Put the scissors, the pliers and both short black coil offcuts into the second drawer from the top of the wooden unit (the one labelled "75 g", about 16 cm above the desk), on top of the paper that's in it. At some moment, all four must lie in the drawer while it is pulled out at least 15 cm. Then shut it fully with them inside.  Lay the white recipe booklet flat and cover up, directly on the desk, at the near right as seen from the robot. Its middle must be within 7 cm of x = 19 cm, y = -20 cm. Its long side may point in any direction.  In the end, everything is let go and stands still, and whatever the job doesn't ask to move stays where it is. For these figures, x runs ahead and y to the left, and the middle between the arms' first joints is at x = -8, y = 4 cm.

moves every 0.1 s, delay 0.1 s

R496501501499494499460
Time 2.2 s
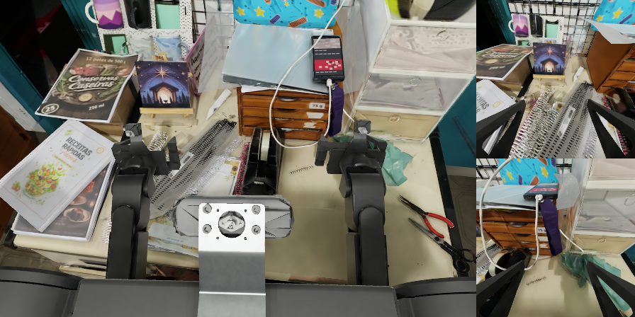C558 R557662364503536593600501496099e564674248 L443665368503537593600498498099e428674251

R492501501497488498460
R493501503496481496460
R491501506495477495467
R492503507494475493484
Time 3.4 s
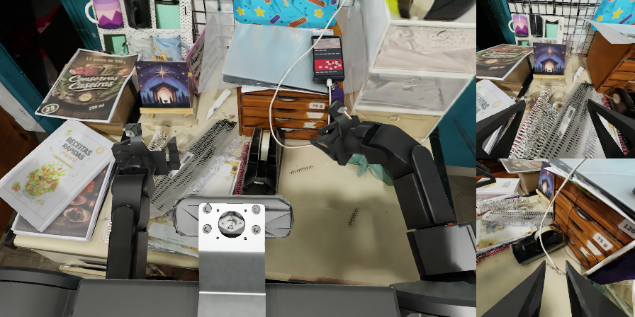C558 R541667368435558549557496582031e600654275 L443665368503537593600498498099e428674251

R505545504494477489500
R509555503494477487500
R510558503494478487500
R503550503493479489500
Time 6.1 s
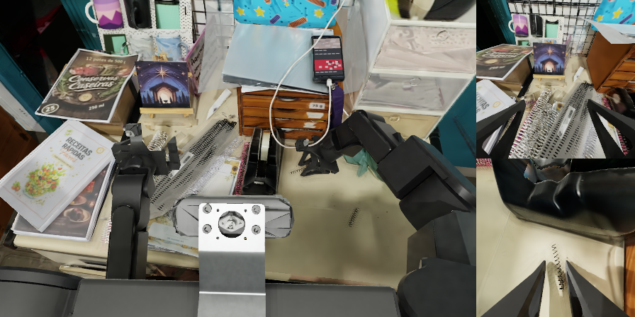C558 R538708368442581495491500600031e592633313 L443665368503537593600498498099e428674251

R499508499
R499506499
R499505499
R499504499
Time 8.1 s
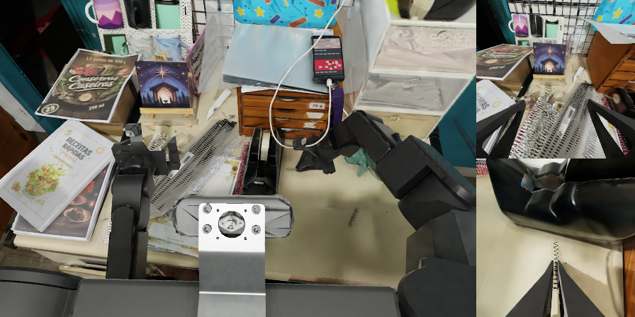C558 R535706367441580496493501600007e592634311 L443665368503537593600498498099e428674251

R512471475502509501500
R510477468501509500500
R505480473502506501500
R504481481503503500500e523497477
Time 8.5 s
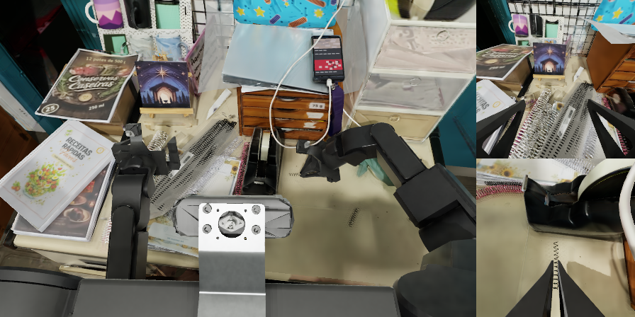C558 R536698357441581502506502600007e601641298 L443665368503537593600498498099e428674251

R505487492502502499500e515493490
R507494496
R506499498
R506498499
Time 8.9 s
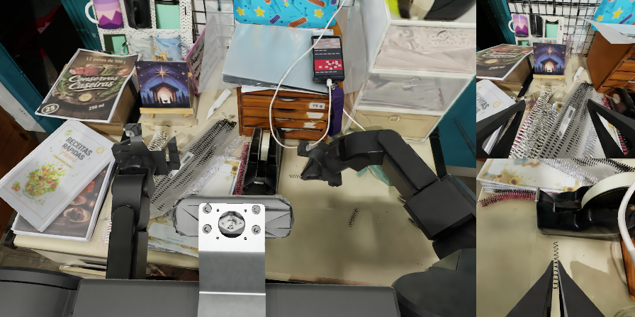C558 R536694354441580505509501600007e605640293 L443665368503537593600498498099e428674251

R506498499
R505498499
R505498500
R504499500
R502499500
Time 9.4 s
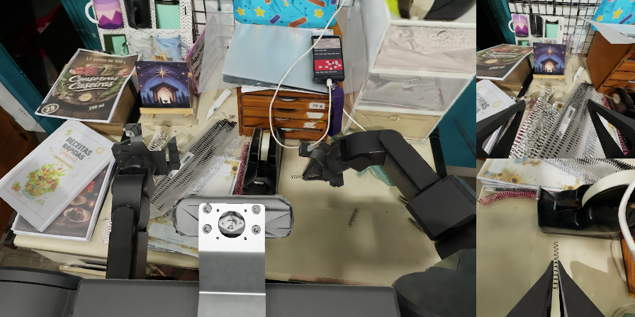C558 R537694354441581505509500600007e606640293 L443665368503537593600498498099e428674251

hold
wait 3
R500502490501504500500
R500504479500507500500
R499508458499510501500
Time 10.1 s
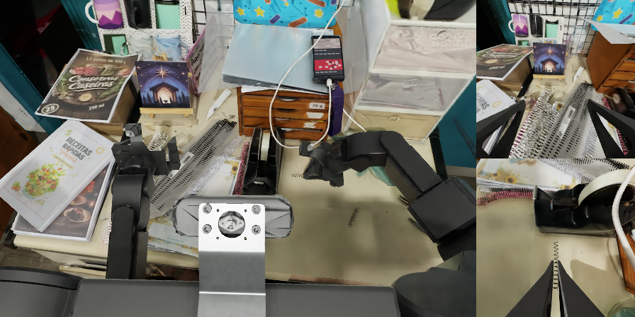C558 R537694353442581508513499599007e607640289 L443665368503537593600498498099e428674251

R499509451500514501500
R496506442501514502500
R496505441501515501500
R496507450501512500500
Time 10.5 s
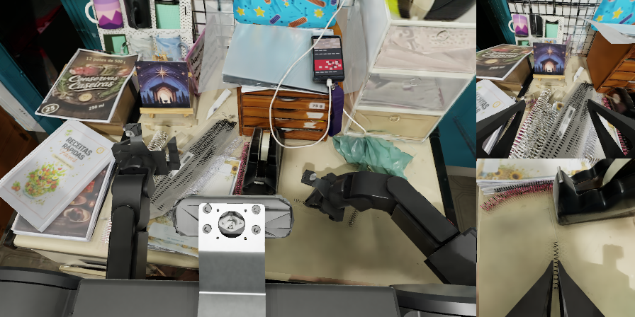C558 R537699335445581520535501594007e612645269 L443665368503537593600498498099e428674251

R496509459501509501500
R498512479501506501500
R500514492
R500517500
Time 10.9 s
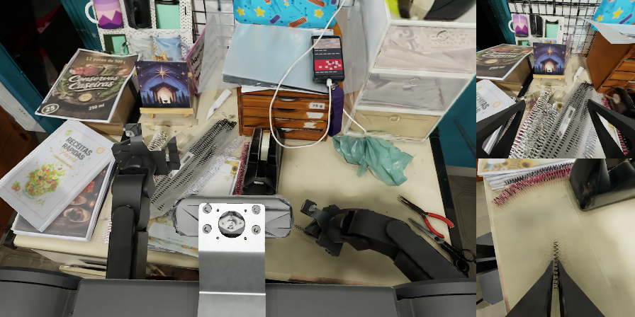C558 R536703320447581526545500589007e613647253 L443665368503537593600498498099e428674251

R501520502
R499515501
R496509500
R495504501
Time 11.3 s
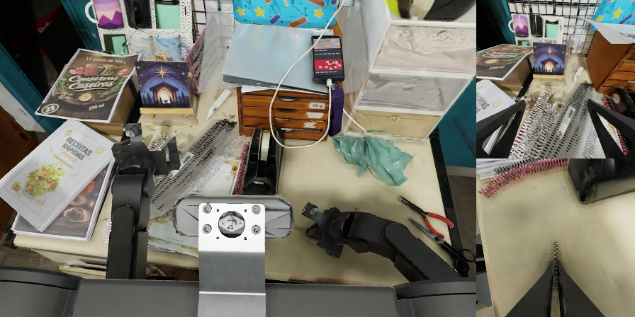C558 R537708321448581527546499589007e613648253 L443665368503537593600498498099e428674251

R496503501
R496504500
R496504500
R497503501
R499501501
